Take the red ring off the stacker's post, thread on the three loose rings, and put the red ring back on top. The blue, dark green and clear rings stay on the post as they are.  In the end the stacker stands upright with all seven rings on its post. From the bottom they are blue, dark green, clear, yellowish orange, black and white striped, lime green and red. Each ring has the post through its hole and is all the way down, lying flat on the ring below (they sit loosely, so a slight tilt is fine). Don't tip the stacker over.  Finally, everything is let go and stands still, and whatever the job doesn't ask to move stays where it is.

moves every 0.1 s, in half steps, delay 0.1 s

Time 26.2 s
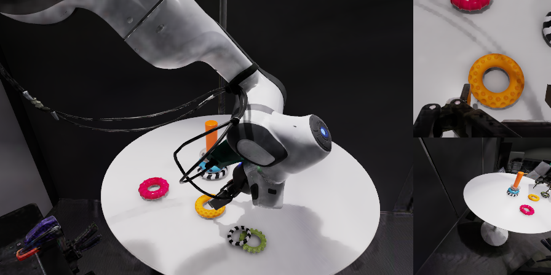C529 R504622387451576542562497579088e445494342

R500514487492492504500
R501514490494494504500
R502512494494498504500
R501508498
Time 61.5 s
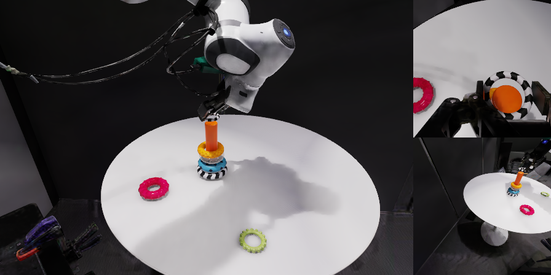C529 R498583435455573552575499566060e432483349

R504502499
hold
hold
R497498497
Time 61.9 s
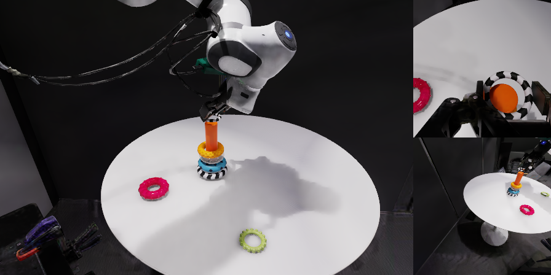C529 R499584436455572553576499566060e433484349

R494498498
R494498498
R495498496
R497498497
R498498495
R498500495
R498500495
R498500495
R497498497
R497498497
R497498497
R497498497
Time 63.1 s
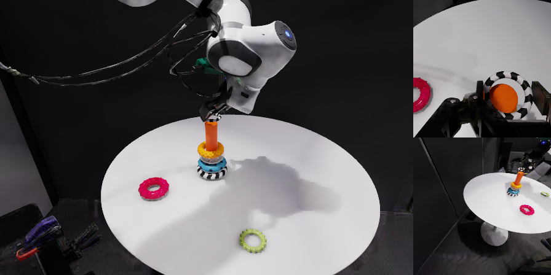C529 R499584436455573552575499566060e433484349

R496506499
R494514498501500498490
R494524498
R496532499
R499542502
R502550505
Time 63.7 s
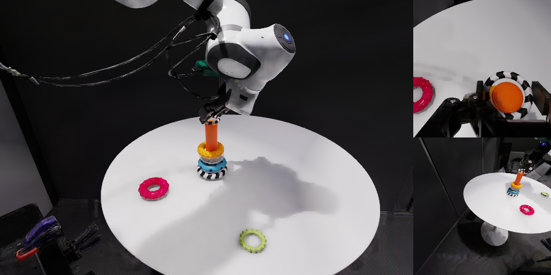C529 R498586435455573552576500565060e433484349

R504572508
R506594508506498496490
R507606511505498498490
R509606511507500498490
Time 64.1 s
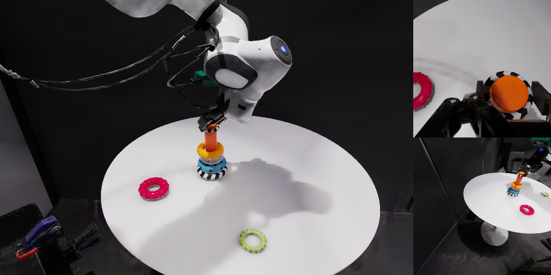C529 R497595434455574550575501566060e434487351

R510584514507500498490
R513562517510500497490
R517534518510500497490
R518516521510500497490
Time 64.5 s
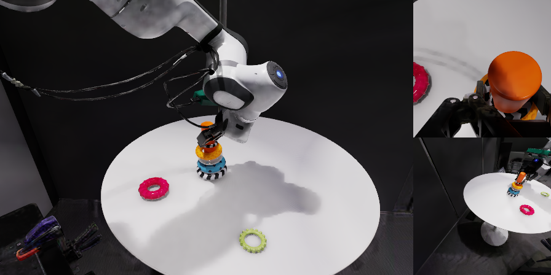C529 R496605433454574550575502566060e437491353

R519508519510502497515
R517506518510502497515
R515508518510502497515
R514510515510502497508
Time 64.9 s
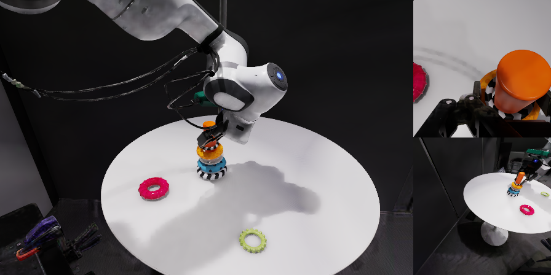C529 R497606434455574550575501566071e437492353

R513510513507500498500
R509510510
R506506506
R502502505
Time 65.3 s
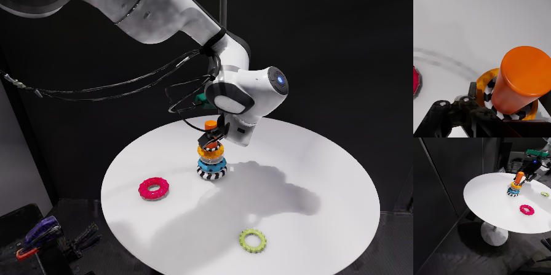C529 R498607435456573553575498566075e438493353

hold
hold
hold
R499498497
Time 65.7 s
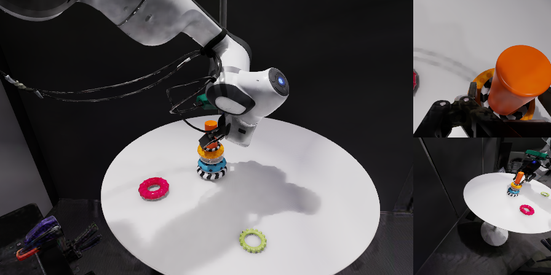C529 R499607436456572553575498566075e438494353

R497498497
R497498497
R497498497
R497498497
R497498497
R497498497
R497498497
R497498497
R497498497
R497498497
R497498497
R497498497
R497498497
R497498497
R497498497
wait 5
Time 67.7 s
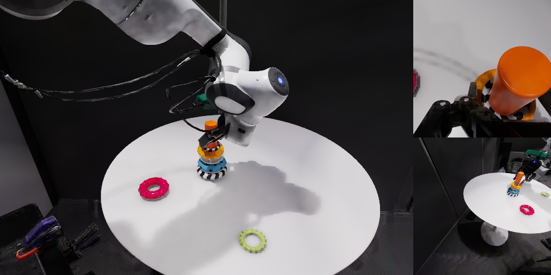C529 R498607436456572553575498566075e438493353

hold
R506496494
R511492487
R527476469
R541462455
R556448437
R566438425
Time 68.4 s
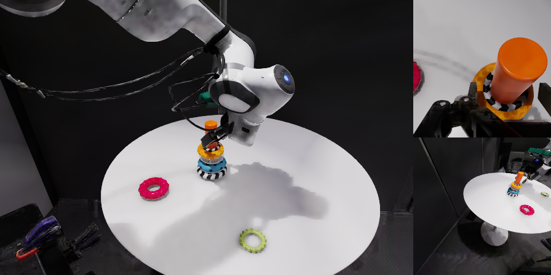C529 R501604431456572553576498565075e439492351

R568454411500500500508
R565476402500498500508
R557514384498498499507
R549546371
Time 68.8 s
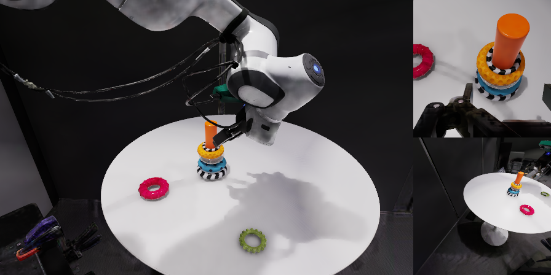C529 R511596417456572554577499564084e441490345

R546566361
R543578356501498498500
R542582354
R544582352
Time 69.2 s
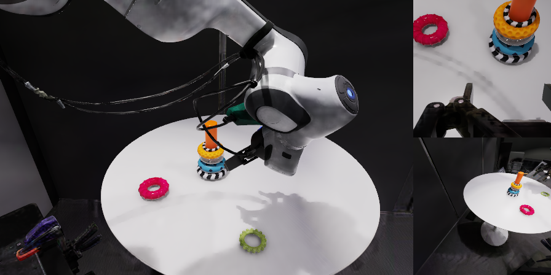C529 R518604392457573554578500563083e446492338

R543578356
R545576363501496498500
R545568380
R545564393
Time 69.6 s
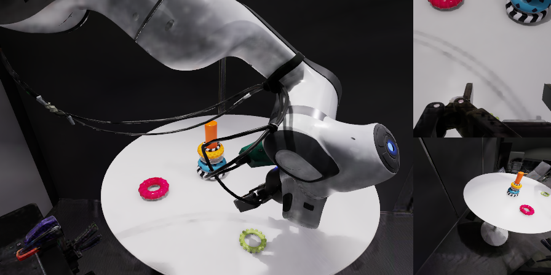C529 R522614369458572555579500561083e451497331

R540556414499494497500
R537550430499492497500
R531540453499492497500
R525534470499492497500
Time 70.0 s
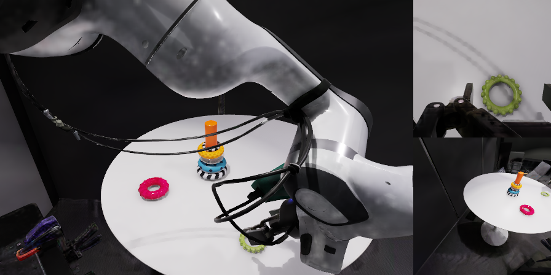C529 R526619357458572555580501560083e455502326

R520526486501492498500
R516520495501492498500
R514518496501492498500
R513516498499492496500
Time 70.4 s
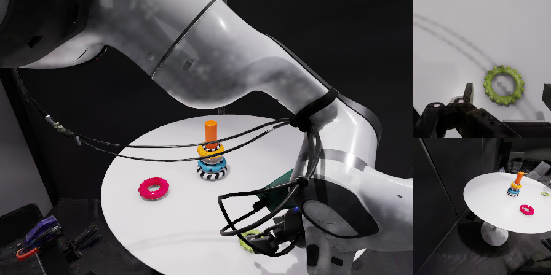C529 R527620355457572555579501561083e456504325

R512516496499494496500
R512516496499494496500
R511516498499494497500
R509514499
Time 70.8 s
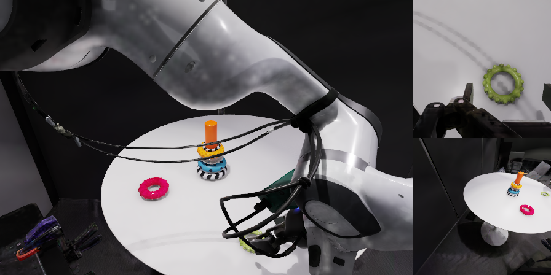C529 R528621355457572554578500562083e456505325

R506508500
hold
hold
R500494500
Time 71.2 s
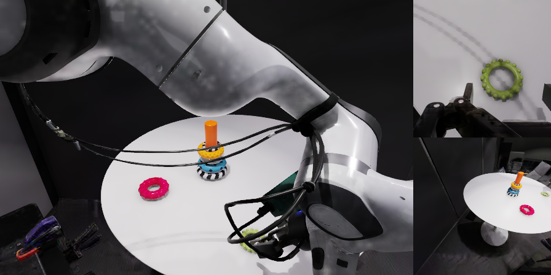C529 R529623355457573553577500564083e457508325

R498494499
R498496499
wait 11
R494508506
R490516509
R485532518
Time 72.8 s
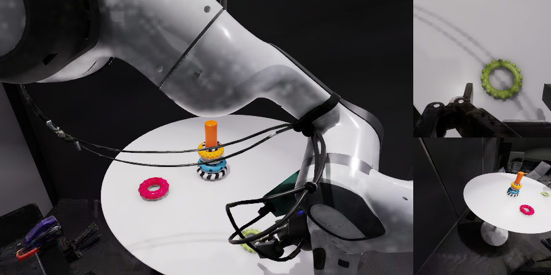C529 R529623355456573553577500564083e457508325

R483544524
R486550529
R490554528
R493552527
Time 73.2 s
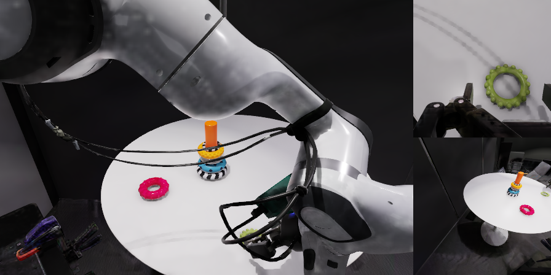C529 R525626357455572553577502564083e457508326

R495550528
R498544525502502494500
R498540525502504494500
R504532520502504494500
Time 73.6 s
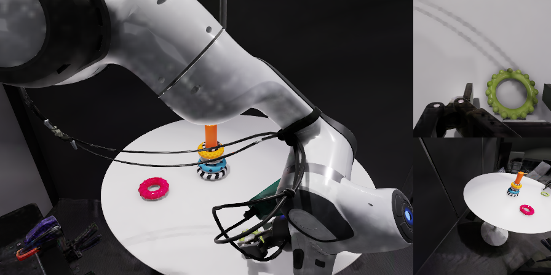C529 R522631360454572552576503565083e457509328

R507528517504504493500
R510522514504504493500
R513520513504504493500
R513518511502504494500
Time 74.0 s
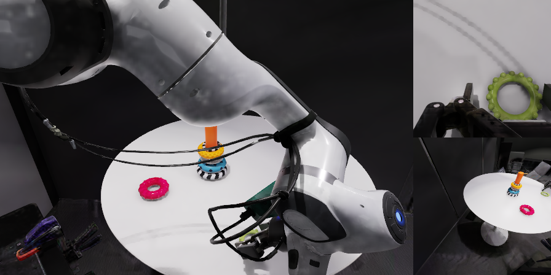C529 R521633361454572552576502565083e457509329

R513518511502504494500
R513518511502504494500
R513518511502504494500
R511516510502504494500
R506512506
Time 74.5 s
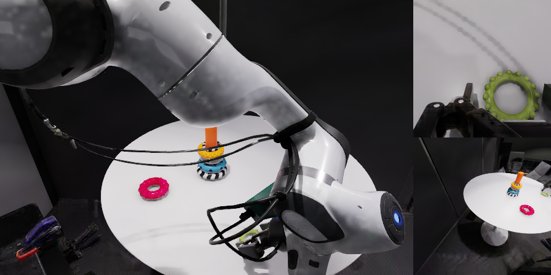C529 R522634362456573553577501564083e457510329

R504506501
hold
hold
R501496498
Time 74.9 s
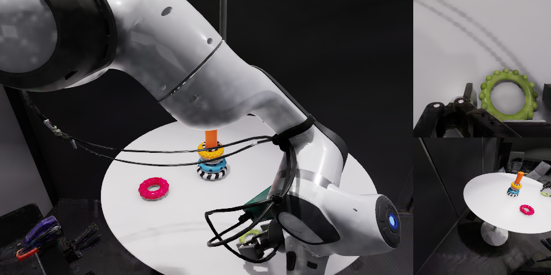C529 R523635363457573553578500563083e457511329

R501496498
R501496498
R501496498
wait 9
R496500499501498503485
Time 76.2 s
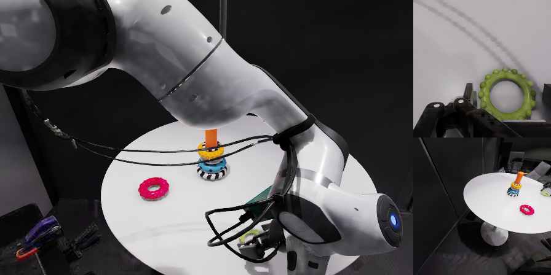C529 R523635363458573553578499563083e457510329

R496500499501498503485
R496500499501500503462
R496500499499500502472
R498500499500500500475
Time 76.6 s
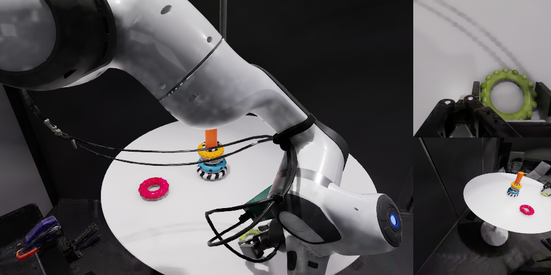C529 R523635363457573553578499563068e457510329

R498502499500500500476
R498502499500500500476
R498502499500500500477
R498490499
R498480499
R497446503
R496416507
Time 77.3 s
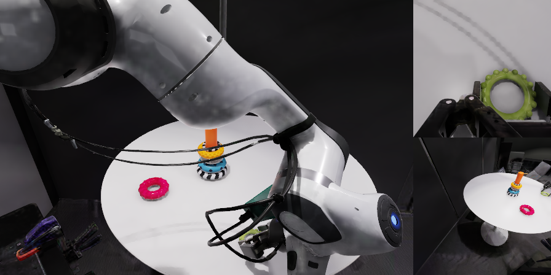C529 R523634363457573554578499563067e457508329

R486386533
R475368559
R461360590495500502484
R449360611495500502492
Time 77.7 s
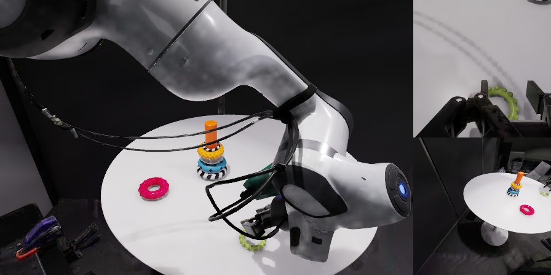C529 R523620368457572555577497564047e453501330

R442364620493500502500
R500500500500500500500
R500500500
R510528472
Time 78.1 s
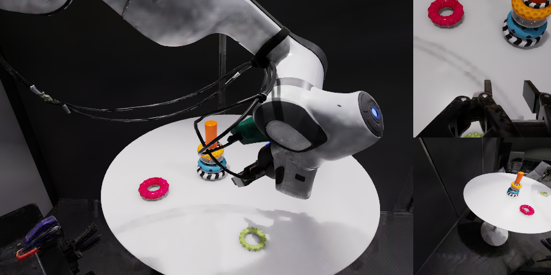C529 R518604382456572554576496565043e446491335

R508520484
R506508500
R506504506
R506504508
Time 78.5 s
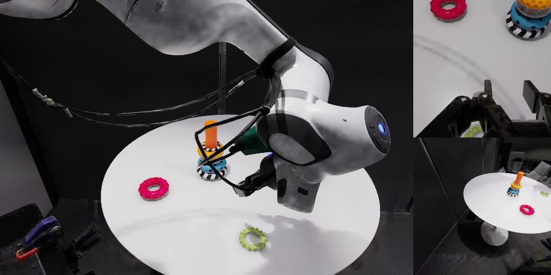C529 R518606379456572555576497565043e447492334

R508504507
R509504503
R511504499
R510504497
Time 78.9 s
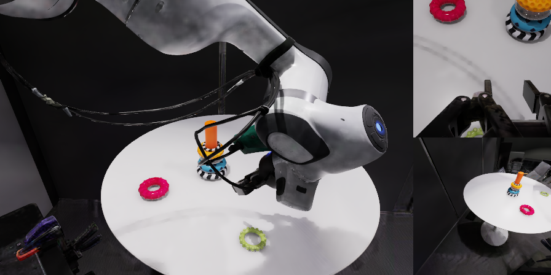C529 R518606380456571555576497565043e447492334

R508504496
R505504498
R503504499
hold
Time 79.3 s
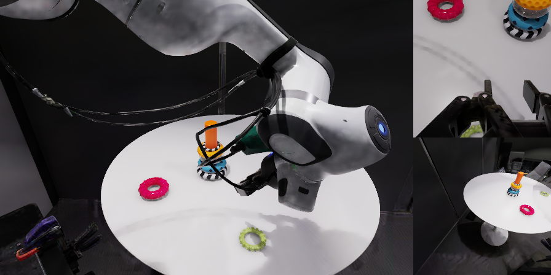C529 R519606380457571555576496564043e448492333

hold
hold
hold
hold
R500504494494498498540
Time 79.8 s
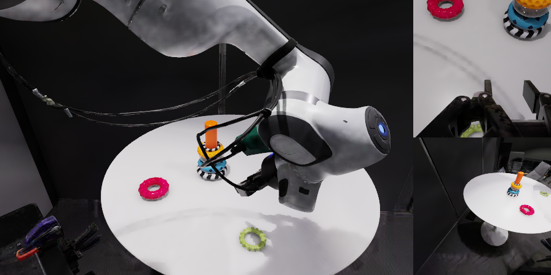C529 R520607380457572555576496565043e448493333

R502510488491500495540
R507522473479500487538
R509534461469502479528
R508548446457504471520
